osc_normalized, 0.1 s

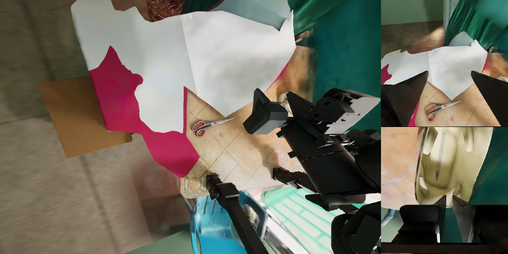R 184 -388 140, -7 -36 -93, 60 -76 25, 12. L 354 195 299, 79 -2 -61, -1 -100 2, 86. Camera 298 445 515, -7 -25 -97, 2 -97 25

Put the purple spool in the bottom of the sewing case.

[0.035, 0.026, 0.041, 0.025, 0.036, 0.097, 0.36, 0.000, 0.000, 0.000, 0.000, 0.000, 0.000, -1.00]
